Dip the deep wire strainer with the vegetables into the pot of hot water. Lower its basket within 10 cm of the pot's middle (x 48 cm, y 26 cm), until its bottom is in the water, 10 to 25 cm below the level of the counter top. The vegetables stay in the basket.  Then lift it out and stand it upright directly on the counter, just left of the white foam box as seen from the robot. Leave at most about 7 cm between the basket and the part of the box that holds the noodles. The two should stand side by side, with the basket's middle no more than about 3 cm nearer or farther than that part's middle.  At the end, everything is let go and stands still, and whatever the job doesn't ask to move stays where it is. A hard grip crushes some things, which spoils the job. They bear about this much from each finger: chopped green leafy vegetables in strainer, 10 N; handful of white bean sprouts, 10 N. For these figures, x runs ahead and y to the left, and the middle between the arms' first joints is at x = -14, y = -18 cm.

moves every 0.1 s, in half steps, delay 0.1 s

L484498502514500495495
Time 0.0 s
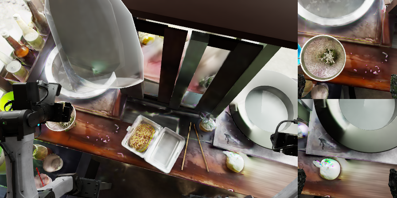C567 R622690288507589545599500484094 L417688320506588547599501487094

L468496501527502489495
L445494495537498484490
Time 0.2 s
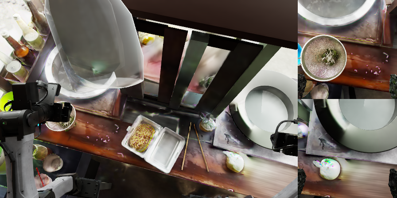C567 R622690288507589545599500484094 L415690320505588548599500489091

L439484492547498483492
L462478500543504488500
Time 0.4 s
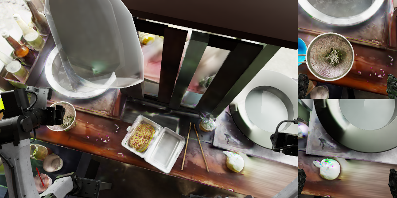C567 R622690288507589545599500484094 L408691318505585553600497495084

L462482504541504488493
L457484508543502488493
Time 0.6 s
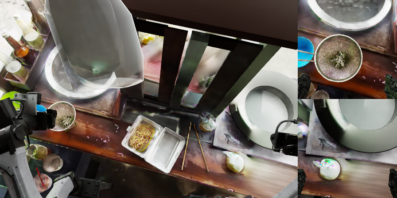C567 R622690288507589545599500484094 L402692316505580560600495499081

L456488506537500488500
L453486509539498490492
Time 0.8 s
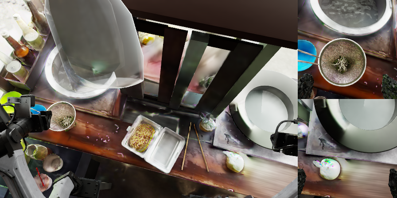C567 R622690288507589545599500484094 L395693315504574567599490505076

L449482515543498492492
L451484513539498492500
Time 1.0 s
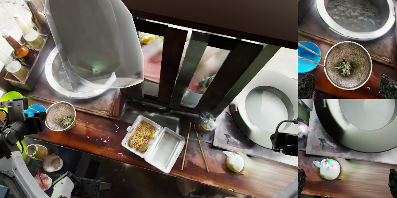C567 R622690288507589545599500484094 L392694315504571570599488506070

L451482517538498494492
L460480520538500496493
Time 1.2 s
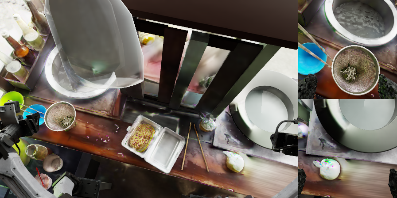C567 R622690288507589545599500484094 L386695315502566575598485511066

L460486520534498495500
L466490518530498495500
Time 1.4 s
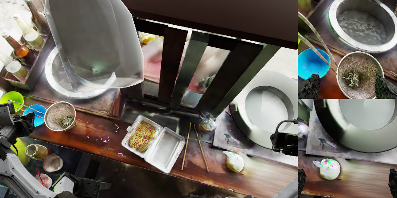C567 R622690288507589545599500484094 L382695315500561579598484512061

L480484518524502496500
L485490516518502494495
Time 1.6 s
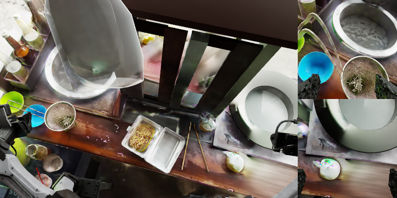C567 R622690288507589545599500484094 L378696316498556583598483514061

L489494513513500493495
L489502509511498491500
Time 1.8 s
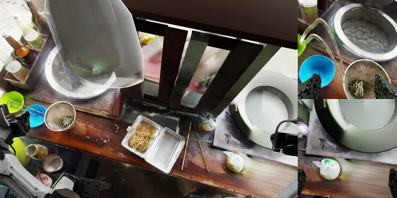C567 R622690288507589545599500484094 L377696316498555584597482513058

L491504507511498489500
L491504507511498489500
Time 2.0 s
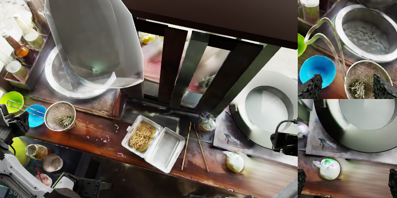C567 R622690288507589545599500484094 L376697317498554584597481515057

L491504507509500491500
L493504507509500491500
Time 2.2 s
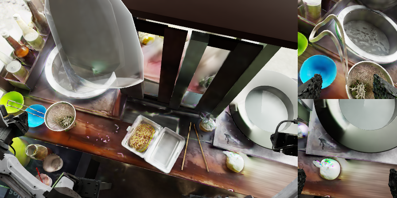C567 R622690288507589545599500484094 L375698317497554584596479516057

L495500507509500493500
L501496506509502493500
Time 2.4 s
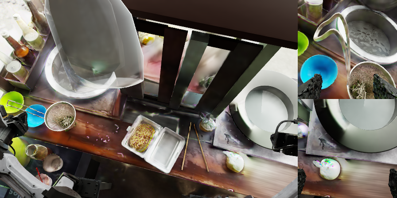C567 R622690288507589545599500484094 L374699317497554584596478517057

L503492506509504493500
L505492506508504495500
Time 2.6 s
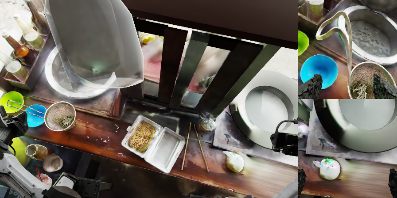C567 R622690288507589545599500484094 L374699317497553585596478518057

L505492506508504495500
L505492506508504495500
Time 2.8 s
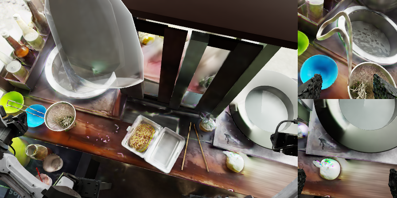C567 R622690288507589545599500484094 L374699317497553585596477517057

L504492504506502495500
L504496504
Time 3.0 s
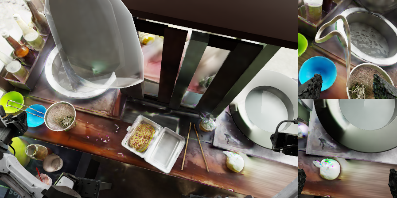C567 R622690288507589545599500484094 L374698317498552586596477516057

hold
hold
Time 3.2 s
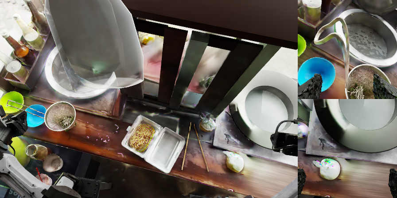C567 R622690288507589545599500484094 L374698317499551586596476516057

hold
hold
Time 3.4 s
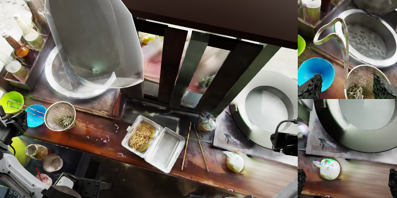C567 R622690288507589545599500484094 L374698318499551586596475516057

L496508519502504504500
L492514539503506506500
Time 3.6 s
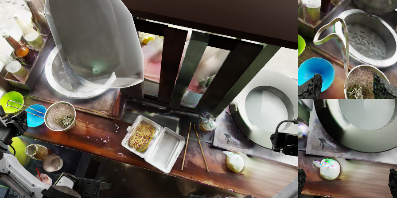C567 R622690288507589545599500484094 L374698318499550586596475516057

L493522551502510504491
L500526558500514504491
